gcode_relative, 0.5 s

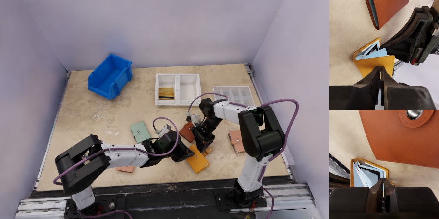R 216 -167 18, -28 42 -86, 42 -75 -50, 0. L 189 -119 57, 35 -66 -67, 35 -57 74, 0. Camera -90 3 864, 54 -2 -84, -5 -100 -1

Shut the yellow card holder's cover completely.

T2 G91 G1 X-0.4 Y-0.1 Z0.0 A0.1 B-0.2 C0.2 S0.0
